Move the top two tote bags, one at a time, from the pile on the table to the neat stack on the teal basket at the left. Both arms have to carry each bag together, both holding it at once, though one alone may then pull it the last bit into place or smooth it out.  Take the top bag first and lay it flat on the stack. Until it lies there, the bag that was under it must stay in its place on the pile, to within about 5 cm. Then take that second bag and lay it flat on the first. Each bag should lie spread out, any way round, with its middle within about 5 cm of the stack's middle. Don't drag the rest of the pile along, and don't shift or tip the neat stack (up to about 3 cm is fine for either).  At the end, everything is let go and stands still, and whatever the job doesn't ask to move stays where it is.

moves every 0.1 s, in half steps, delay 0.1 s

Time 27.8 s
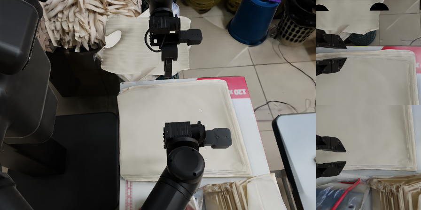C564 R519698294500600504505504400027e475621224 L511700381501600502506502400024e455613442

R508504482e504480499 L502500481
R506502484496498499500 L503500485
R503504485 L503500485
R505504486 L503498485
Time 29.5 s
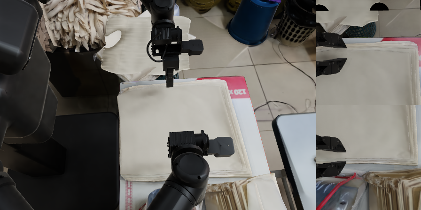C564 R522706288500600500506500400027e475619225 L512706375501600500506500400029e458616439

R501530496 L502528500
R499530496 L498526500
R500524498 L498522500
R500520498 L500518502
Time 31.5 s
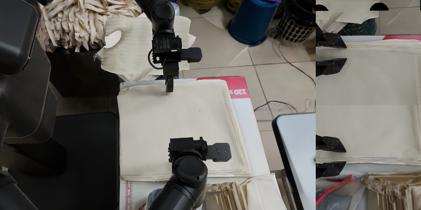C564 R522715287500600500506500400022e476623227 L513716375500600500506500400024e459621437

R500500502500500500482 L501500498500500500480
R499498506502500500492 L501498496500500500492
R499498506502500500492 L499498496500500500492
R499498504502500500492 L499498496498500500492
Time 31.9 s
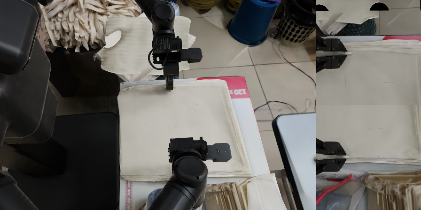C564 R522716287500600499505499400009e476623227 L513716375500600501506501400008e460621437

R499498504 L499498494
R499500504 L499498496
L499498496
L499498496
L499498496
L499498496
L499498496
L499498496
L499498496
L499498496
L499498496
R499486504 L501486494
R499474504 L501474494
R500444508 L502444491
R500424510 L502422491
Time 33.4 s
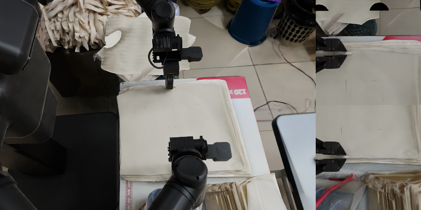C564 R522712288499600500505500400009e476622226 L512713374499600500507500400008e459619437

R500414516506500499492 L505412503
R500414516508502498492 L503414520504500499492
R496430528516504498492 L502430541508502498492
R491448541524504498492 L499448554507502496492
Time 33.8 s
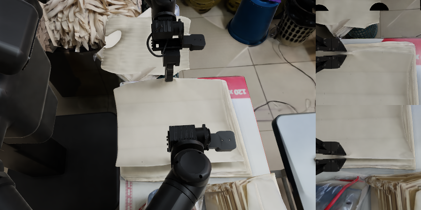C564 R520696294499600507505507400009e475617224 L511696375499600500505500400008e457613440

R487466546529504499492 L492466570508502498492
R482476554531504501492 L491474574508502498492
R489490530516504500492 L494486551506500499492
R489496530510504500492 L494494553506500501492
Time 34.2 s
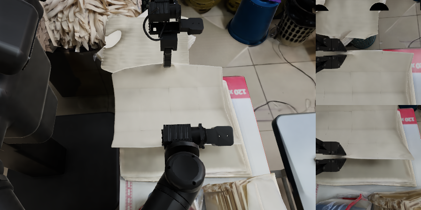C564 R517688306499596528504528404009e472616220 L510689386500600504503504400008e452610445

R481496550515504501492 L490494568508502500492e473480517
R484498545515504501492e495526497 L490496570508500500492e471478517
R484502545510504500492e499530504 L492496570510502500492
R481506556510506500492 L489500575510502498492
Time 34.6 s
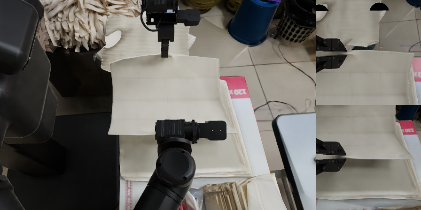C564 R513687316499592538502538408009e472619220 L507688397500600508501508400008e447608448

R478504563510504500492 L487504581508500498492
R486506534 L492502551
R488506534504502499492 L494502551506500501492e485486508
R484506551506504499492 L492502568510502500492e480484509
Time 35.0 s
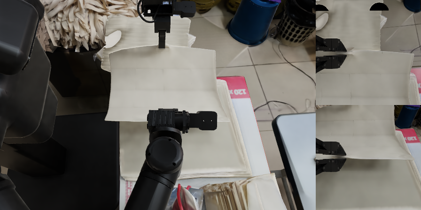C564 R509687327500589545499545411009e473623223 L505689408500599511499511401008e441608451

R478506563508504498492e509538527 L489502583510502500492
R486506536e502534518 L492502553
R486506536504504501492 L492502551506500499492
R484506551506504501492 L489502566508502498492
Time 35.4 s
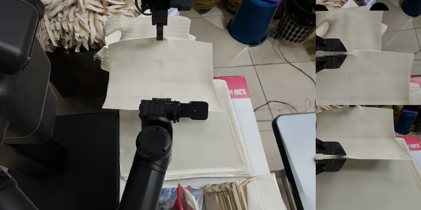C564 R505687338502587550498550413009e474628227 L503689420501599516497516401008e438607453

R476506563508502500492 L486502578508500500492
R486508536 L494500551506500501492
R486508536504502499492e501530522 L494500553506500499492
R482508552506504499492e504538532 L492500568508500498492
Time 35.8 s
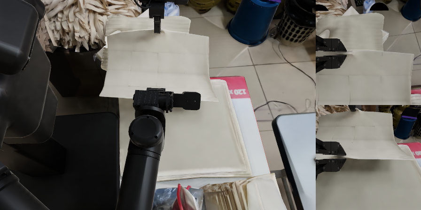C564 R501687349503584555497555416009e476632232 L501690431501598520495520402008e434608455

R475508566508504500492 L486502579508500500492e475496508
R485506539504502501492 L494500551506500499492e487492505
R486512536504502501492 L492504553508500498492
R484516551506504501492 L489510566508502498492
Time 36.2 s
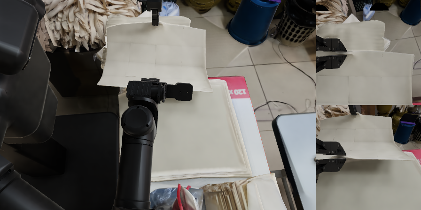C564 R497688360504580560495560420009e477638239 L499690442502597524493524403008e430607456

R476520563506504501492 L484512576506500501492
R486516534 L489506548
R487522532 L491514547504498499492
R487528546502502500492 L490524562506500499492
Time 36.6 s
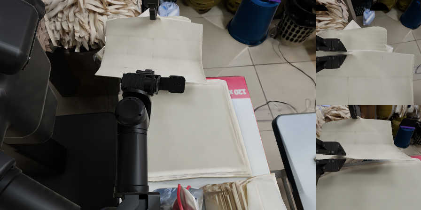C564 R494689371505577563494564423009e478643246 L496693453502596527492527404008e427609457

R478532561e494540553 L481530573506500501492
R487526532e492528533 L490516544
R488524534500502502492 L490518542
R490530544502504500492 L489528558503498497492
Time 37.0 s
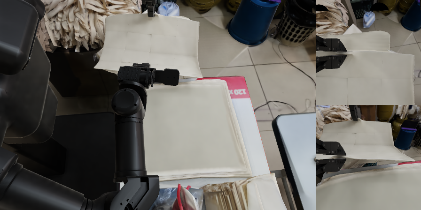C564 R490693381506576565493566425009e478648255 L494697463503596529491529405009e424611458

R480538554502502500492 L479536567506498499492
R487530532 L488524542
R489528531 L490522542
R489534546500502500492 L489530558504500499492
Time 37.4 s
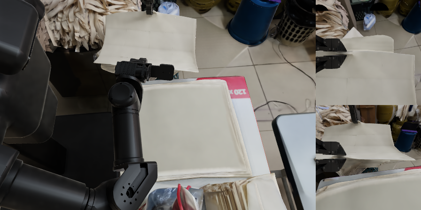C564 R488697390507574567493567427009e477652263 L492703473503595530491531405009e421613459

R479538557502502500492 L479540567506500501492
R487530530 L485526541
R488536526 L486530536
R492548535500502500492 L491542549504500499492
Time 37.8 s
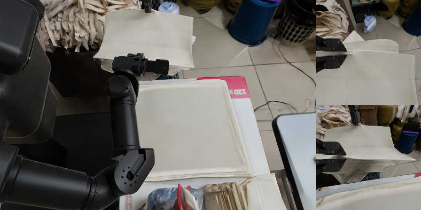C564 R485702400508572569492569428009e475655271 L490709482504595532490532406009e419615459

R487546530 L483540547
R490556517 L484548535
R495568514 L492560533
R491582506 L487570530
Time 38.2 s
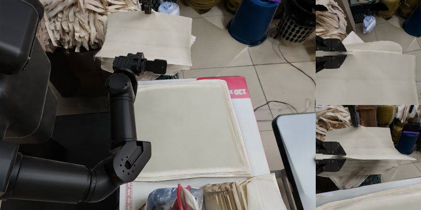C564 R483710407508571570491570430009e472658277 L489718488505594533490533406008e419616459

R494582501e472528513 L490568527
R496574499e474526511 L491562521
R496568499 L491554521
R497548497 L492538518
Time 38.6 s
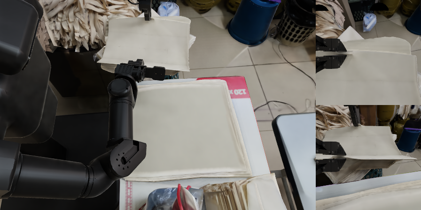C564 R482724409508571570491570429009e468662280 L488731492504594533490533406008e423619458

R498536492 L491524514
R501520494498500499514 L493516514
R501514494498500499513 L496516515
R502510493498500499510 L496516517
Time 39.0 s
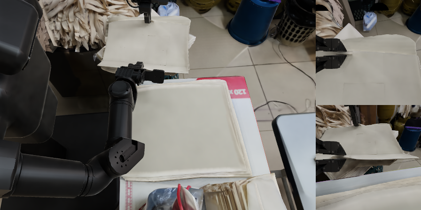C564 R481728409508571570491570429014e466663281 L488736493504594533490533406009e426620457

R504510493 L496516517
R503490489 L495512530
R504474485 L495510540
R508464490 L496506542
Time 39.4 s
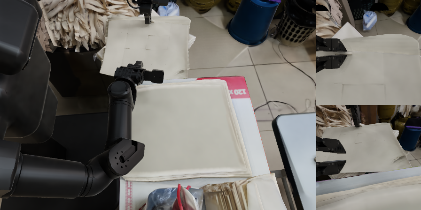C564 R481727408507572569492570429020e467663280 L488739496504595532490532406009e428621457

R510480491 L496504528
R506486492 L495502524
R506484490 L496502526
R506482492 L496502526
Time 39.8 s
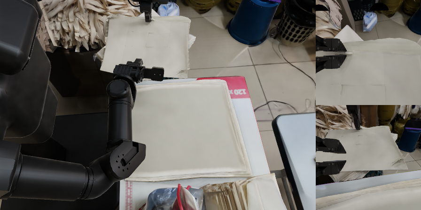C564 R481722407508572569492570429020e468662279 L488740500504595532490533406009e430622456

R508486492 L497502523
R508490492 L497502521
R508490492 L497502521
R506490492 L495502522
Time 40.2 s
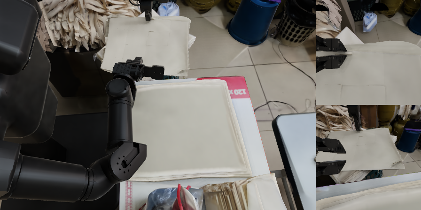C564 R481719407508571570492570429020e469661278 L488741502504595532490533406009e431623455

R506490492 L495500520
R507496494 L496500515
R507500494 L497500511
R507502494 L497498511
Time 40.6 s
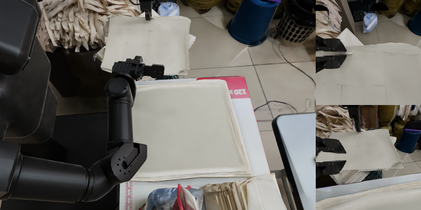C564 R481717406508571570492570429020e469661277 L488741504504594533490533406009e432623455

R507502494 L497498511
R507504494 L497498511
R507504494 L498498507
R505502497 L497500505
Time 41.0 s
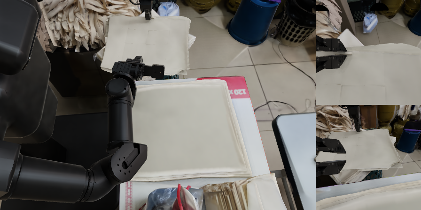C564 R481717406508572569492570429020e469661277 L488741504504594533490533406009e432623455

R503502497
hold
hold
R500486492 L499500502502500500514
R501470485 L500500500500500500513
